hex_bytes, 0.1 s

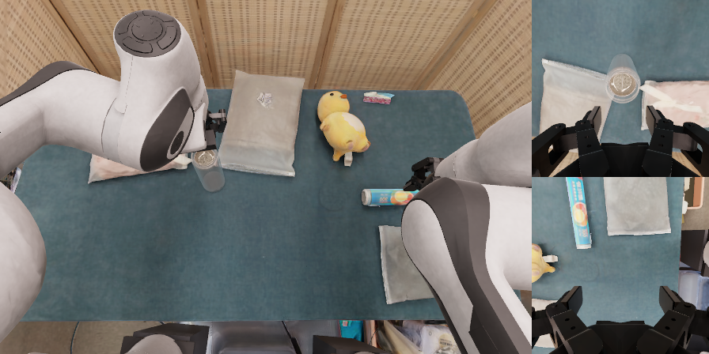R 280 546 148, 0 100 2, -5 2 -100, 85. L -129 584 321, -3 99 16, -99 0 -17, 51. Camera 866, 3 93 37, 100 -3 0

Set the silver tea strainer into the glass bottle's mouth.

8008008008008008000038057FD808800800800005
